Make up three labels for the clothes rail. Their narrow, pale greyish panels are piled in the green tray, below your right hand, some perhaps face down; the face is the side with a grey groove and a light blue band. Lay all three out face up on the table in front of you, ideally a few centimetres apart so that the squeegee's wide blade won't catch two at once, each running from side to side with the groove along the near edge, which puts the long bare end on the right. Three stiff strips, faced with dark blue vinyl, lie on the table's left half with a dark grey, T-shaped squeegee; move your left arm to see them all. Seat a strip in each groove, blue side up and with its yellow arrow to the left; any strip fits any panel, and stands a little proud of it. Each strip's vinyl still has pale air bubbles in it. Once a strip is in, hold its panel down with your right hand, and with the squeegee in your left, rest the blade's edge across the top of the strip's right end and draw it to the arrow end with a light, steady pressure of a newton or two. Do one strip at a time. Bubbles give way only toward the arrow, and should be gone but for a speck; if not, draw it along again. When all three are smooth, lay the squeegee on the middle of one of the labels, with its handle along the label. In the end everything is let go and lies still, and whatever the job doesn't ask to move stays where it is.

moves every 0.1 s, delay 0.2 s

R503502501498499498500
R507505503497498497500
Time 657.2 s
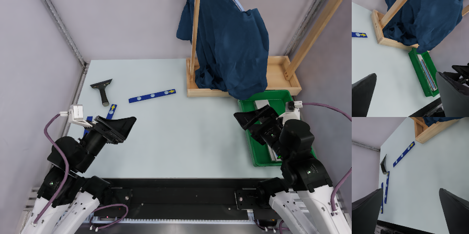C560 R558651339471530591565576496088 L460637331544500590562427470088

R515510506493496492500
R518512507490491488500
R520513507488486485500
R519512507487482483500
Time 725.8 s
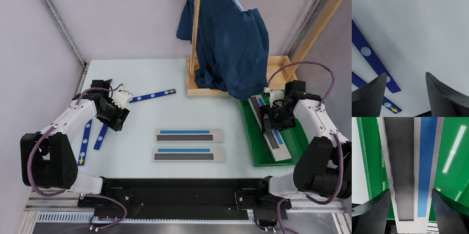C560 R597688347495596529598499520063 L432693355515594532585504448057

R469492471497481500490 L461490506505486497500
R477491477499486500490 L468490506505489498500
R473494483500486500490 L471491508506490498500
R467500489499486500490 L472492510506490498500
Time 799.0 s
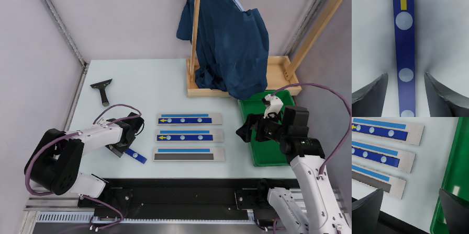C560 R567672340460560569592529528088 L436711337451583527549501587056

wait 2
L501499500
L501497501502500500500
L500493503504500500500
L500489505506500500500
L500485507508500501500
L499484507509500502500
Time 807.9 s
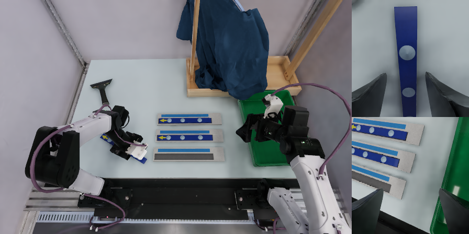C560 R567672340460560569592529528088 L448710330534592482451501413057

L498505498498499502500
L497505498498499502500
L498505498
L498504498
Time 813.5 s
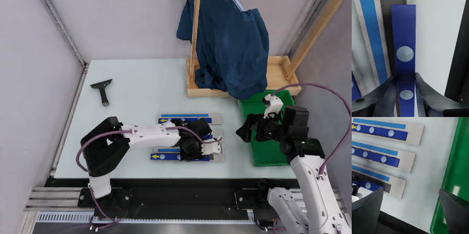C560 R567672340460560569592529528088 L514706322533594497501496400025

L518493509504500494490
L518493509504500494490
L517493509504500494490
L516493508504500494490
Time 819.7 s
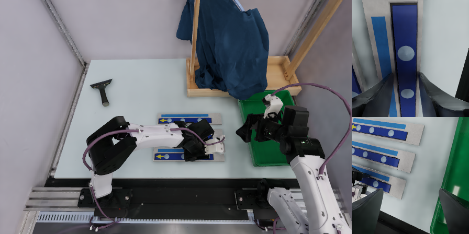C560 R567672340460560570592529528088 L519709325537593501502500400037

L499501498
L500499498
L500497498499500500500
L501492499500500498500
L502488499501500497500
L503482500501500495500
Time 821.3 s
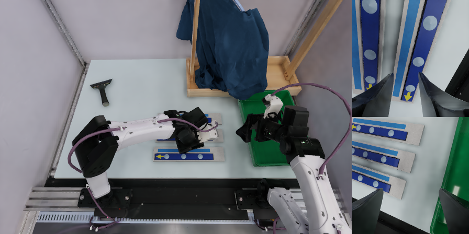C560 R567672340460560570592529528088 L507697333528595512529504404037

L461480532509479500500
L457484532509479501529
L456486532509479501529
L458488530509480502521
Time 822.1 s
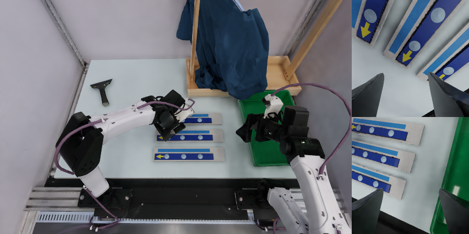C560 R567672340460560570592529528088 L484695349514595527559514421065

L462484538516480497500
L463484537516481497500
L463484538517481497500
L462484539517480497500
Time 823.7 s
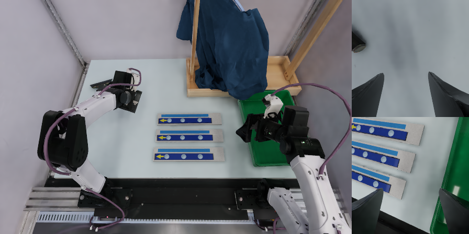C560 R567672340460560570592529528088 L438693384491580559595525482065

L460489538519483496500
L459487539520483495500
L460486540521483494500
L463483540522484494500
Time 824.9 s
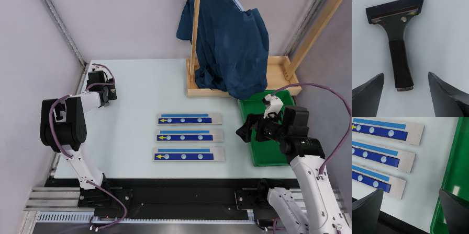C560 R567672340460560570592529528088 L408700404473562574596511525065

L488476521517494497500
L488477520516494498500
L487478519515494498500
L487479518515494498500
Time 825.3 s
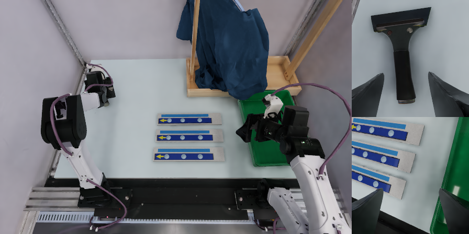C560 R567672340460560570592529528088 L406700407472557577595507530065

L487479517514494498500
L489477515513495499500
L491476514512496499500
L493475513511497500500
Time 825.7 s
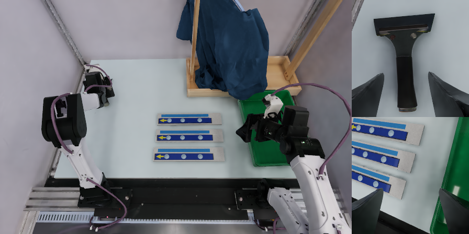C560 R567672340460560570592529528088 L404701408470555578594504533065

L493476513511497500500
L493476512511497500500
L493476512511497500500
L494477511510498500500
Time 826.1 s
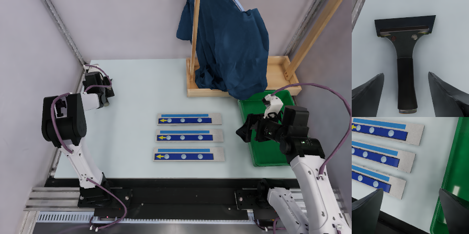C560 R567672340460560570592529528088 L404701409470554578594503534065

L496481509508498500500
L498484507506499501500
L499488504504500501500
L500490503
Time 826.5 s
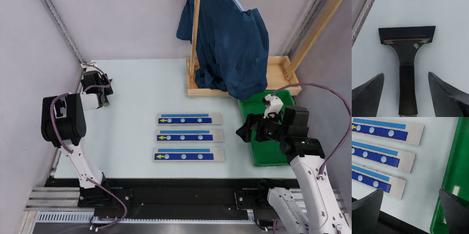C560 R567672340460560570592529528088 L403698411469550581594501535065

L500492501
L500493500
L500494500
L500495500
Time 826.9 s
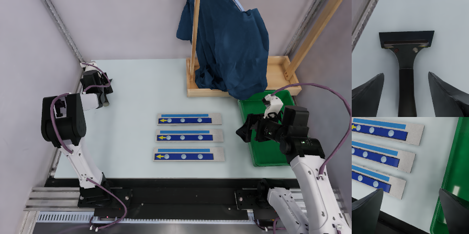C560 R567672340460560570592529528088 L402697412469548582593500536065

L500497500
hold
L501502499
L501502498
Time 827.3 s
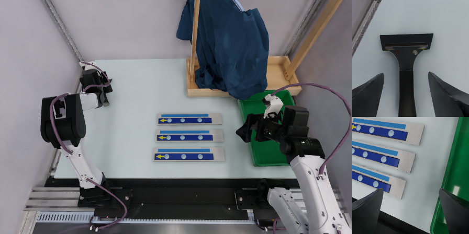C560 R567672340460560570592529528088 L402695412469547583593500536065

L501502498
L501502498
L501503498
L501503499
L500503499
L500503498
L500507498
L501511498
L501518497
L500525497498500500500
L500529496
L500530495
L501535494496500499500
L501536494496500499500
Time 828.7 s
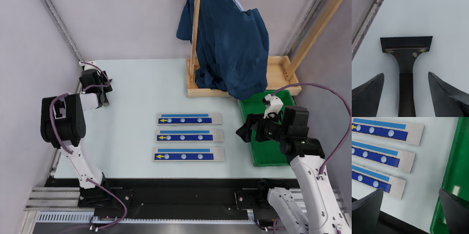C560 R567672340460560570592529528088 L402695413468545584593499536065

L501535494496500499500
L501536494496500499500
L501534494496500499500
L501533494496500499500
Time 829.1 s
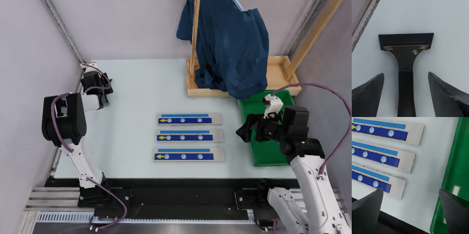C560 R567672340460560570592529528088 L402698412468545583593500536065

L501532494496500499500
L501530494496500499500
L501528494497500499500
L501527493497500499500
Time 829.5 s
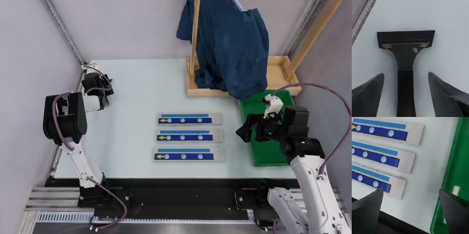C560 R567672340460560570592529528088 L402700413468546583593500536065

L501526493496500499500
L501526493496500499500
L501526494496500499500
L501524493496500499500
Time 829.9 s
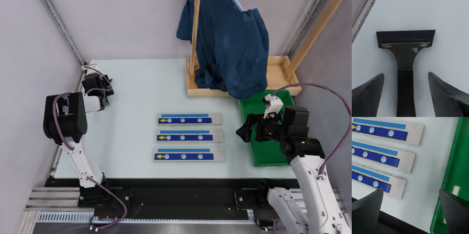C560 R567672340460560570592529528088 L402701413468545583593500536065

L500516495
L500503499
L499495503
L499494503
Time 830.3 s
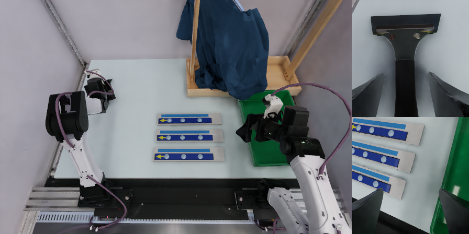C560 R567672340460560570592529528088 L403708410469550581593501536065

L499496502
L499496501
L499497501
L499497501
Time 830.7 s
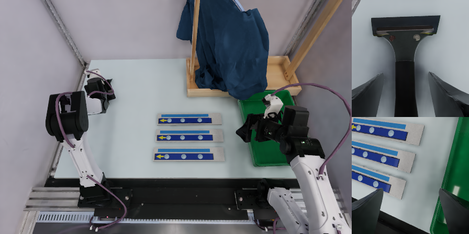C560 R567672340460560570592529528088 L403708410469549581593501536065

L499497501
L499497501
L500497501
L500497501
L500497501
L500497501
L500497501
L500497501
L500497501
L500497501
L500497501501500500460
L500497501501500500460
L500497501501500500460
L500497501500500500471
L500498501500500500472
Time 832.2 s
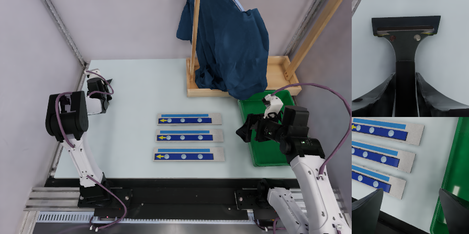C560 R567672340460560570592529528088 L403708410469549581593501536028

L500498501500500500472
L500494501501500500490
L500491502502500501490
L500482503504500501490
L499474504506500501490
L503465504507501502490
L507459504508501503490
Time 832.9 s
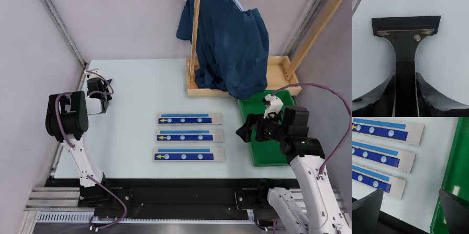C560 R567672340460560570592529528088 L403707410469549581593501536028

L520461498501506504490
L531467491493511506490
L529480490491511506490
L535485489488513507490
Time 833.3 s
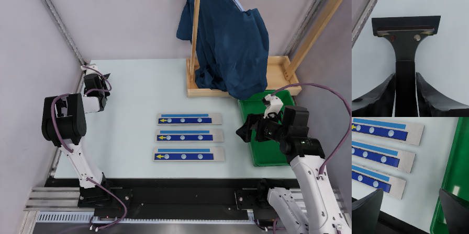C560 R567672340460560570592529528088 L404698411469545584594500535028

L537488488486514507490
L532492488487512506490
L538490487487515506490
L541490487487517507490
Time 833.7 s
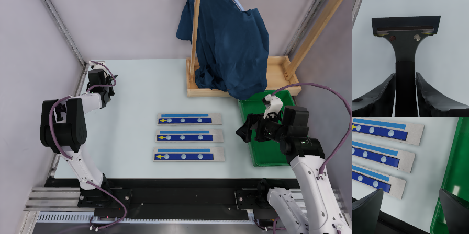C560 R567672340460560570592529528088 L415693407478555580597509521028

L533493489489514506490
L538494489488517506490
L541495487488518505490
L533495489490516505490
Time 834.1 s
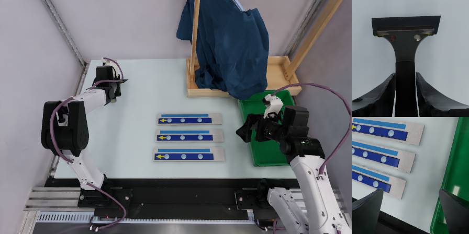C560 R567672340460560570592529528088 L425692404486564576599515506028

L538494488490518505490
L541494487489519505490
L534494489491516504490
L539494489491519503490
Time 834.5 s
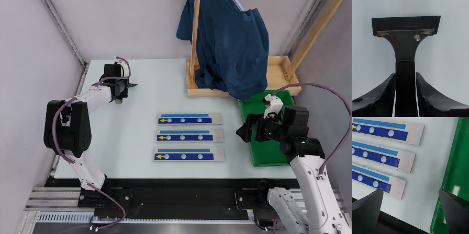C560 R567672340460560570592529528088 L434692401493571571598518491028

L541498486490521503490
L533500487491518503490
L539501486491520502490
L542504484490522502490
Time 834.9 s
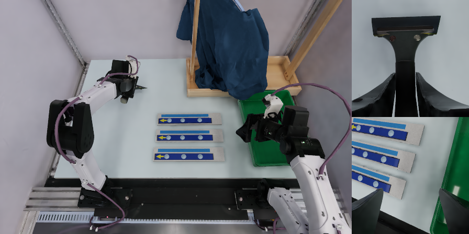C560 R567672340460560570592529528088 L446688398504576565594519472028

L535506486491519502490
L540507486491521501490
L543510485491523501490
L535513486491519501490
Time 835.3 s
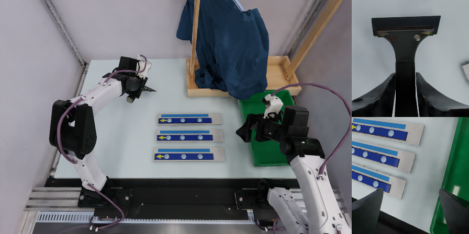C560 R567672340460560570592529528088 L456686395514579560588518456028

L540514485491522501490
L543514483491524500490
L536513486492520500490
R497502505501502501500 L541512484493522499490
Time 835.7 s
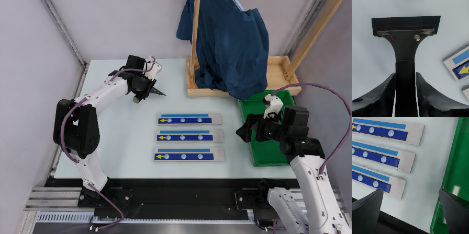C560 R567672340460560570592529528088 L465685393523581554580515442028

R495504511502503501500 L544512482492524499490
R496505512502504501500 L537512485493521500490
R491510522504507503500 L541512484494522498490
R487513532506511504500 L541513482495523497490
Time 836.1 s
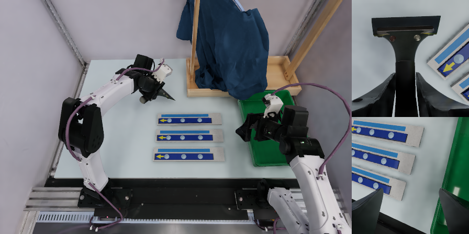C560 R566672342460558571592528528088 L477685390535582545566512426028

R487513533506511504500 L536513483495521497490
R487512540508514504500 L540512484496522496490
R489507545511516505500 L542511484496523496490
R488504545513516505500 L541511484496522496490
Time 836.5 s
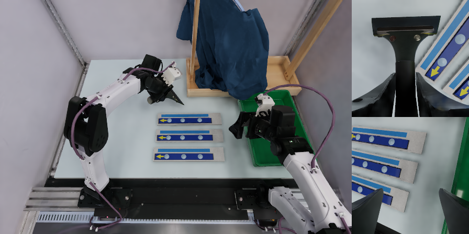C560 R562678347462557573592530524088 L485685387543582538555510417028

R487504547514517506500 L543511483496523495490
R487503549515518506500 L544511481497523494490
R488501547515517506500 L541511481497522494490
R487501547515517507460 L544511480498523493490
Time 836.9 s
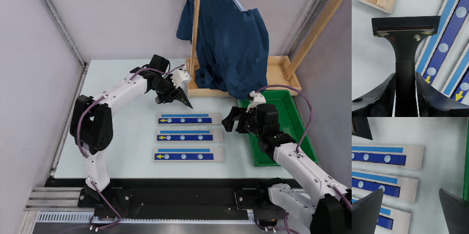C560 R557684357469553579594532515088 L495684385552580530539509409028

R488501547517518508460 L548509481500524491490
R489498540516516507460 L543509483500521492490
R492505532513513506460 L542512485501521491490
R495507526512510505460 L542513487501521490490
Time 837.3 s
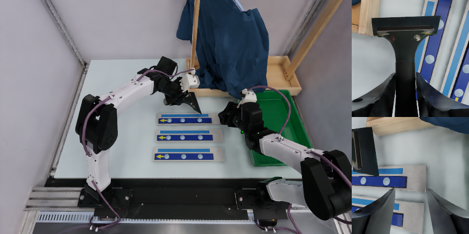C560 R552691370479546586594534505046 L507685380562576519521508402028

R498515519510508504469 L535520491501517491490
R499521510508505503491 L528524493500513493490
R499514505507504503500 L520523494500509495490
R499507505508503503500 L514522494499507497490
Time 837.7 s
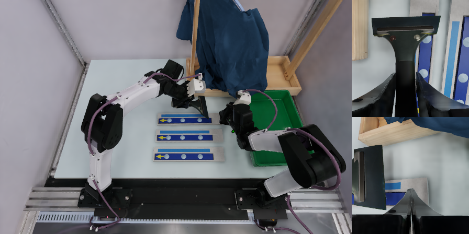C560 R551699375484542589593536500000 L514687378568572512509509401028

R498502506508502503500 L511524492498506498490
R498504505506502502500 L509526490496506499490
R498504502504502502500 L508527489495505499490
R499501502504502502500 L506525485494505500490
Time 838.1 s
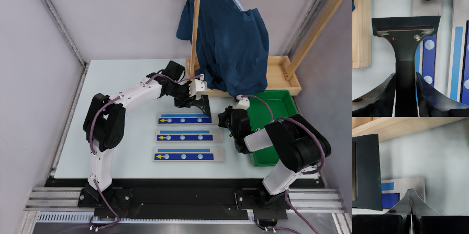C560 R551704376484539591593537501000 L516687380570570514507512401028

R499499501504502502500 L504523483494505500490
R499501500503502501500 L503521481494505500490
L503518482494505500490
L503515482495505500490
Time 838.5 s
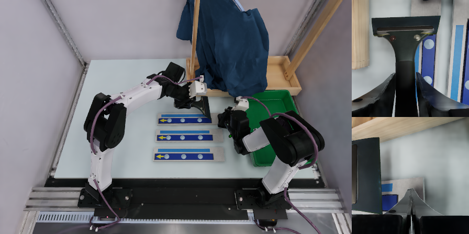C560 R551705377484537591593538501000 L516690379569571513507511401028

L503511481495505499490
L503510482495505499490
L504509483496505499490
L506505485497505498490
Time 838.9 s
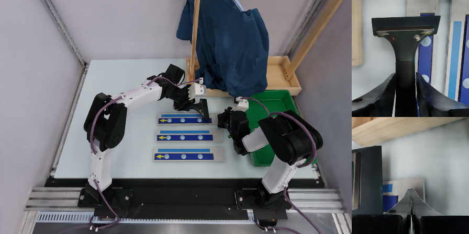C560 R550705377484536592593538501000 L514692377568572511507509401028

L506504486497505498490
L506504486497505498490
L506504486497505498490
L505503487497504498490
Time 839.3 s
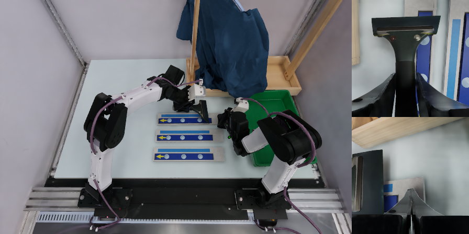C560 R551705377486535593592538500000 L514693377568573510507508401028

L504501491498503498490
L502499496
L501497500
L500497502
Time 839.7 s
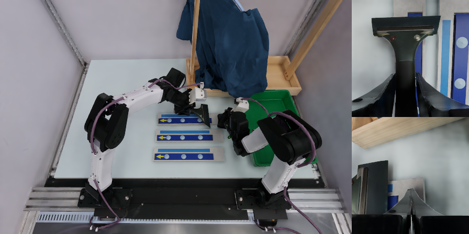C560 R551705377486535593592538500000 L516695373569572505503504400028

L500496503
L500497503
L499497502
L499498502
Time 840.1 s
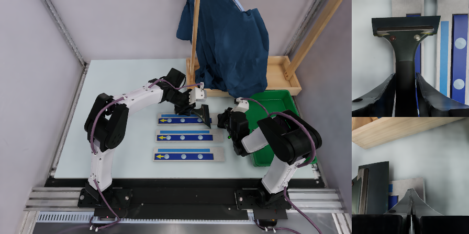C560 R551705377486535593592538500000 L516694373570572505503504400028

L499499502
hold
hold
hold
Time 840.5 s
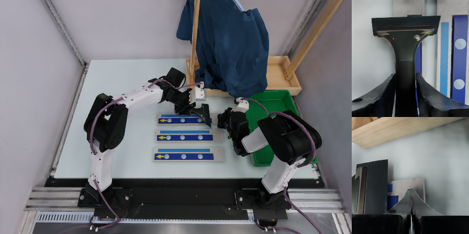C560 R551705377486535593592538500000 L516694373570571505503505400028

R500503499
R499505498499499499500
R498510497497499499500
R497511498497499499500
R497510498 L493506496498500503490
R498509499497500499500 L487512492496500505490
